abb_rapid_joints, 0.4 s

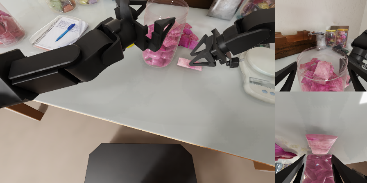R joints -89 55 110 -100 105 -26 -31, 535 -177 34, 17 57 -80, -96 28 0, 47. L joints 53 -33 -72 121 54 30 -8, 543 -24 183, 65 -76 10, -76 -65 0, 97. Torso joints 180. Base. Camera 216 24 357, 49 0 -87, 0 -100 1
T_ROB_R: MoveAbsJ [-89.3,55.3,109.6,-99.8,104.5,-26.4,-31.2], vmax, fine, tool0;
T_ROB_R: g_MoveTo 47.4;
T_ROB_L: MoveAbsJ [53.1,-33.0,-72.4,121.4,54.4,30.4,-7.8], vmax, fine, tool0;
T_ROB_L: g_MoveTo 97.4;
Set_torso [180.0];
Set_base [0.0,0.0,0.0];

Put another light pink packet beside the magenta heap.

T_ROB_R: MoveAbsJ [-89.7,55.3,109.8,-99.7,104.1,-26.9,-32.7], vmax, fine, tool0;
T_ROB_R: g_MoveTo 48.0;
T_ROB_L: g_MoveTo 95.1;
